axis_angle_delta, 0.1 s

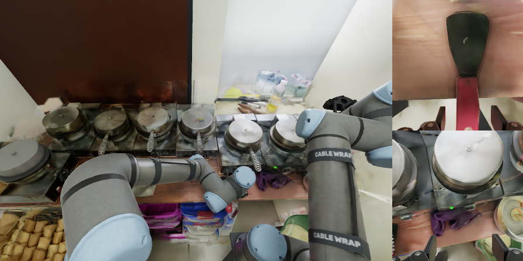R 288 -538 403, 34 -6 -94, -18 -98 0, 68. L 225 -240 58, 17 0 -99, -3 -100 0, 56. Camera -120 -45 895, 70 -4 -71, -4 -100 2

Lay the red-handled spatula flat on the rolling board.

right rotation: 0.98 0.09 -0.19 0.1
left position: 0.5 -0.2 -4.2; rotation: -0.11 -0.04 0.99 0.4; gripper: 5.6
